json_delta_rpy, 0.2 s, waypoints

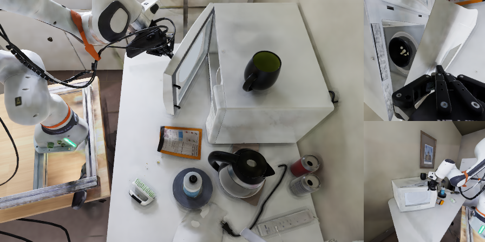R 468 104 284, 53 -14 -84, -81 21 -55, 0. Camera 357 -515 960, 11 45 -89, 97 -24 0

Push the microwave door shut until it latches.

{"arm": {"position": {"x": 21.7, "y": -38.3, "z": -4.0}, "rotation": {"roll": 0.1, "pitch": 0.1, "yaw": 0.7}}}
